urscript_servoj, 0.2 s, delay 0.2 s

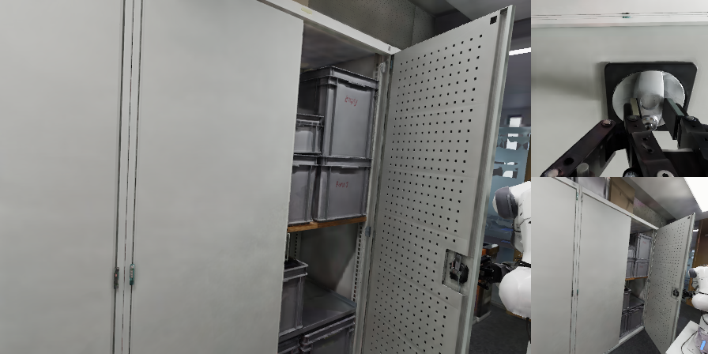R joints -54 38 -24 -105 63 56 -64, 327 -337 242, 54 84 -3, 3 1 100, 28. Camera -141 988 650, 80 -59 -8, -58 -81 7
servoj([-0.9393, 0.6629, -0.4225, -1.8282, 1.0925, 0.9803, -1.1104])
rq_move(174)

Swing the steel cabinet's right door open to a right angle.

servoj([-1.0851, 0.8994, -0.3755, -1.4199, 1.1058, 0.8016, -1.0243])
rq_move(254)
